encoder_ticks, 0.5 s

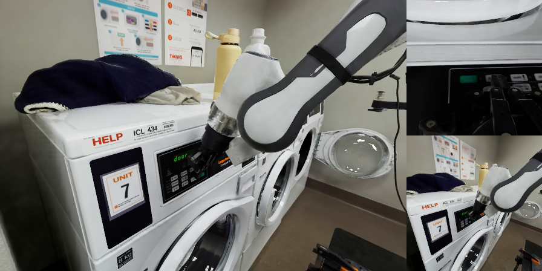R joints 6 -5 1 -149 -3 168 10, 530 73 -154, 40 5 -92, 0 100 6, 0. Camera 207 445 136, 60 -73 -34, -76 -65 6
2117,1986,2064,351,2015,3958,2160,0

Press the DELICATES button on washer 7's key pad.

2114,1967,2068,320,2000,3973,2172,0
